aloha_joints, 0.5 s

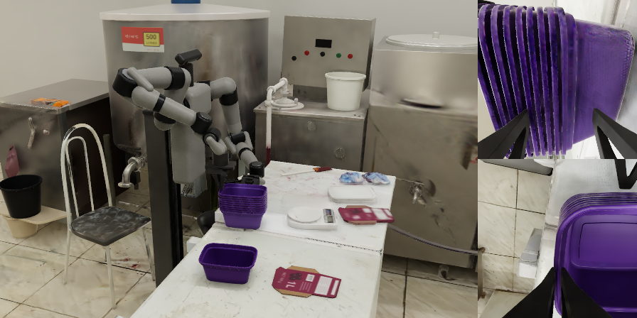R joints -70 104 -85 -138 -9 15 -61, 298 -296 143, 1 0 -100, 99 16 1, 5. L joints -7 20 -53 -102 -80 -27 1, 370 -209 73, 16 -98 -9, -1 9 -100, 57. Torso joints 706. Base. Camera 897 -1770 830, -32 88 -34, 94 34 0
[-0.114, 0.355, -0.931, -1.775, -1.396, -0.464, 0.018, 0.63, -1.225, 1.811, -1.484, -2.408, -0.151, 0.269, -1.056, 0.06, 0.706, 0.000, 0.000, 0.000]

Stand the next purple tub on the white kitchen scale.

[-0.109, 0.363, -0.938, -1.790, -1.394, -0.447, -0.010, 0.63, -1.308, 1.876, -1.422, -2.429, -0.081, 0.227, -1.190, 0.00, 0.706, 0.000, 0.000, 0.001]
